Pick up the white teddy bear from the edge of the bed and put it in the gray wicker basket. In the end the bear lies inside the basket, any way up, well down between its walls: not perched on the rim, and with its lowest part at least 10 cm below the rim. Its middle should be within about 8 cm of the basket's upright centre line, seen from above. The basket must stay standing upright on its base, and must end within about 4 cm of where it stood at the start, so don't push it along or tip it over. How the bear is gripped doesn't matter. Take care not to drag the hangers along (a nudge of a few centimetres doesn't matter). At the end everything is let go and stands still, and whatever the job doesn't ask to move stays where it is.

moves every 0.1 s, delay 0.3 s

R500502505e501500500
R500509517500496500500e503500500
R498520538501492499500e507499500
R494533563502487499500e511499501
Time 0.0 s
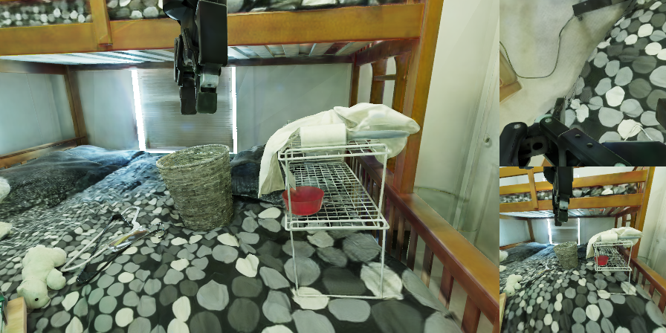C517 R484510337495599486458511590089e375444307

R485547585502483498500e514498502
R471559603503480498500e517498505
R455568615504477499500e518498507
R462550582503484500500e513499506
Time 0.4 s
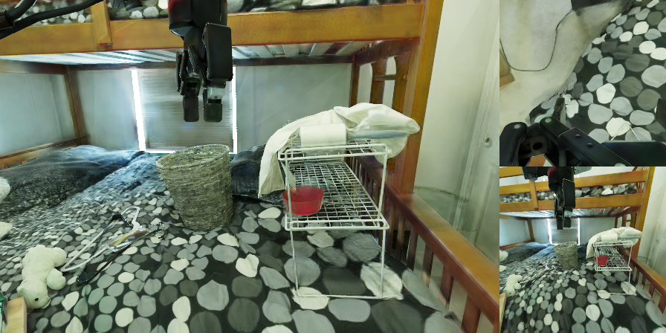C517 R483516351498599487448510585089e377443307

R448554583504482500500e513499507
R431559586505480500500e512499509
R404571596507475500500e512500512
R420555570505482500500e508500509
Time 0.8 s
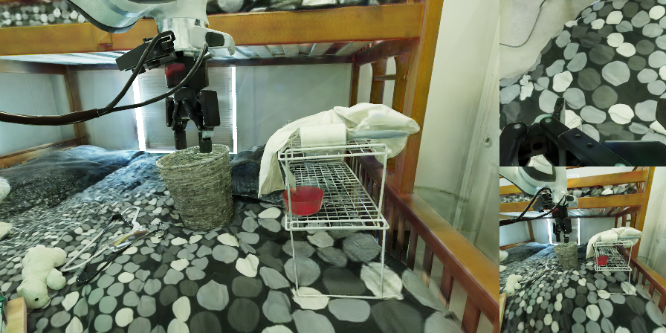C517 R469536385502599490429509569089e383443311

R406559562504480501500e507500513
R393560552505479502500e505500514
R417545536505484502500e503500510
R398551529505482502500e501500513
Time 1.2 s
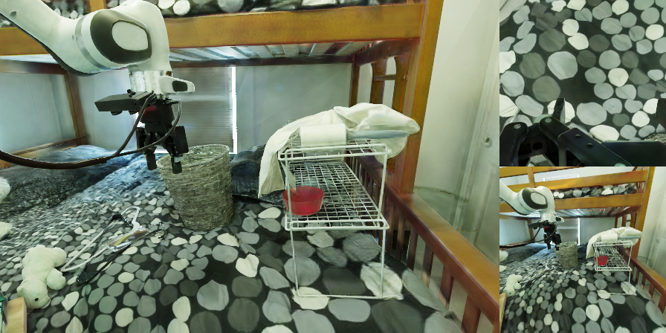C517 R445553407504600494416507553089e385443314

R388554519505480502500e499501515
R371559508505477503500e497501517
R402545500503484503500e497501513
R405542488503484503500e494501513
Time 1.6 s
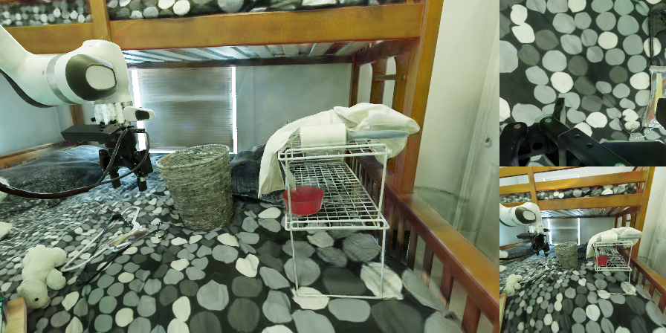C517 R415568419503600500406503534089e386443319

R413538480504484503500e493501511
R409539471504483503500e491501511
R413537463503484503500e489501510
R427531462502486503500e489501508
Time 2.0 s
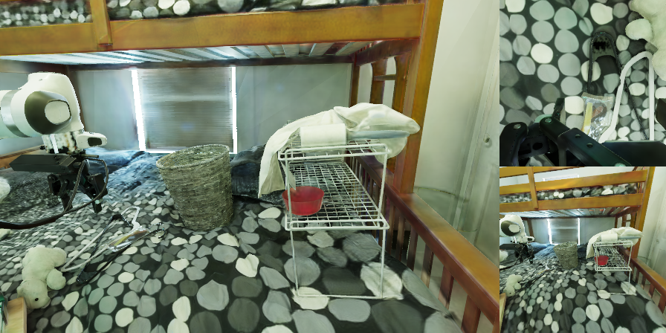C517 R383583418501600503401500514089e385443324

R447522468502490503500e491501505
R468514478502494502500e495501502
R484506488501498501500e498500500
R494502494
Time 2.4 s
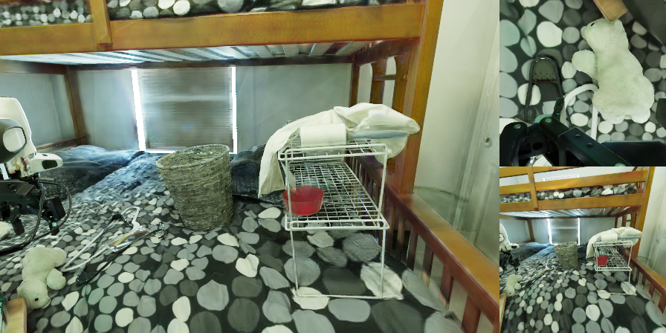C517 R359593407497600505400498497089e382444327

R498499498
hold
hold
hold
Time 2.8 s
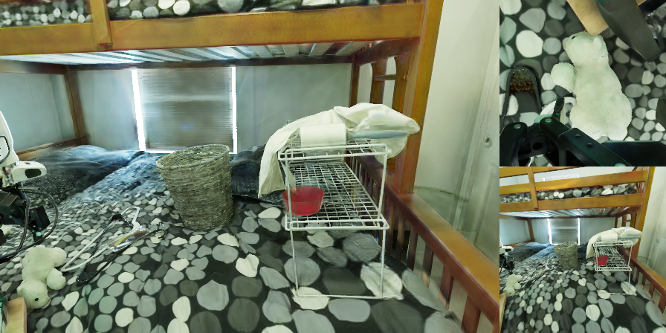C517 R355595404497600506400497494089e380444328

hold
R500499498
R500499498
R500499498
hold
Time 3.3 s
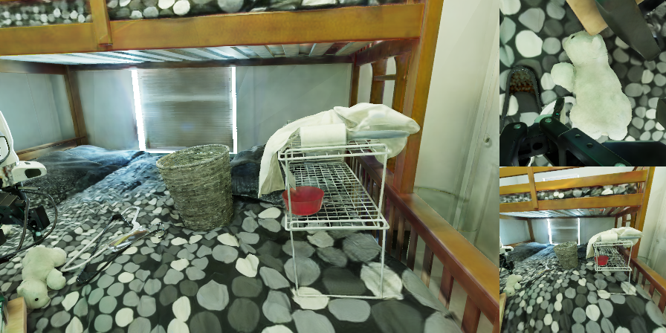C517 R355595404497600506400497495089e381444328

hold
R500498500
R500498500
hold
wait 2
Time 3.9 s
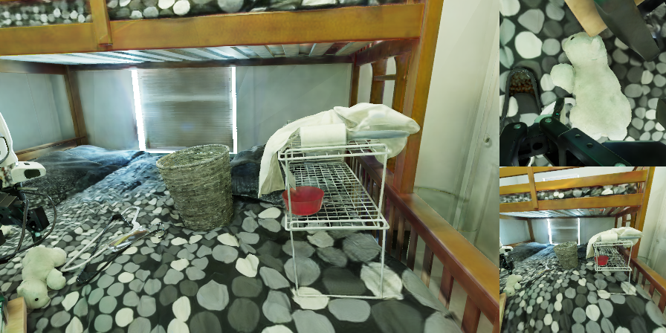C517 R355595404496600506400497495089e381444328

hold
hold
hold
R505513494501501501492
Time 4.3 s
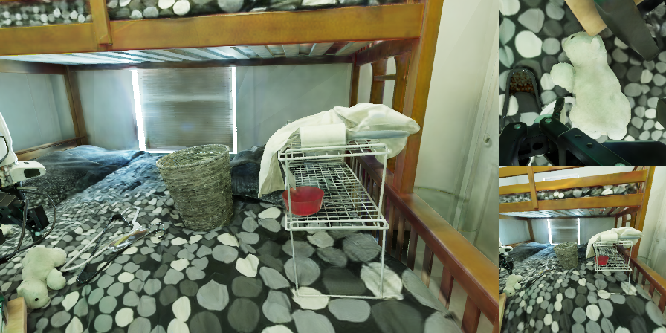C517 R355595404496600506400497495089e381444328

R509526488502502501492
R510532485502502502495
R510542485502502502500
R509548489503501502500
R508546493503500501500
R505548496502499501500
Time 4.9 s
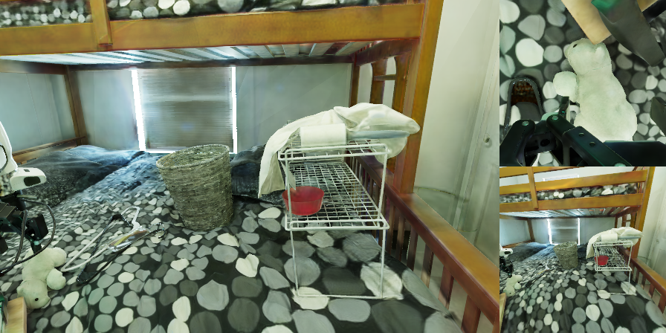C517 R357602399494599510400494499081e379446334

R503546500502499502500
R501543503502499502500
R499534504
R497530505
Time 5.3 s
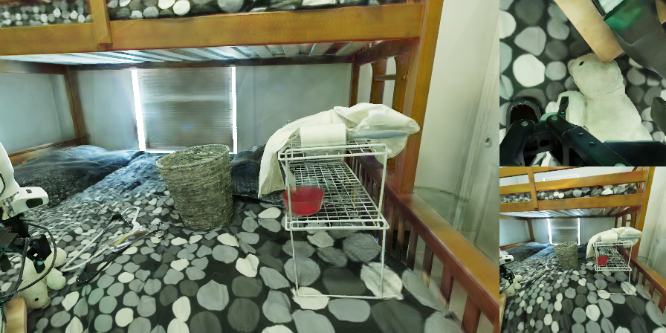C517 R359611397494599513400494499081e376449345

R496526507501498502500
R497523507502498502500
R497522506502498502500
R497519504501498502500
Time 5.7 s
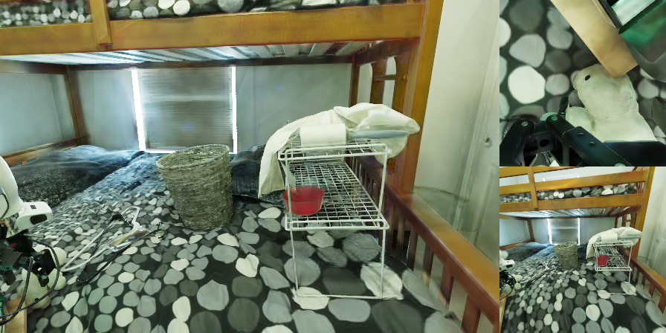C517 R360619397493599515400493500081e375455357

R497518504500497502500
R496517504500497502500
R496516505501497502500
R496516505501497502500
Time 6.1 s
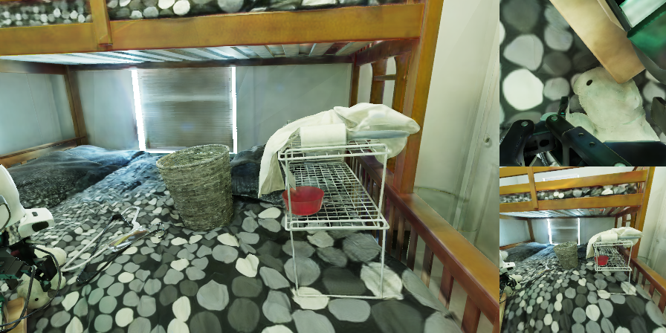C517 R360623397492598516400492500081e375459363

R496514504500497502500
R497512503
R497509504
R497507504
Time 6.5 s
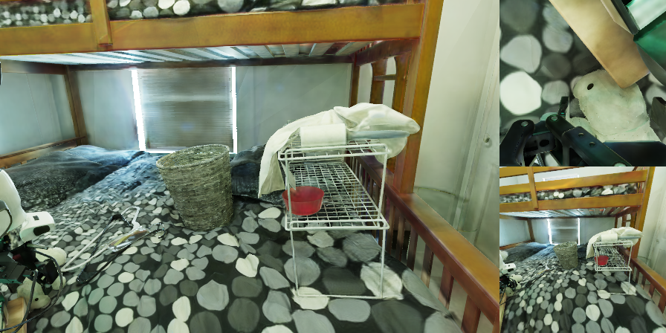C517 R360625397492598517400492500081e375462366

R497507504
R497507503
R498506503
R498505502
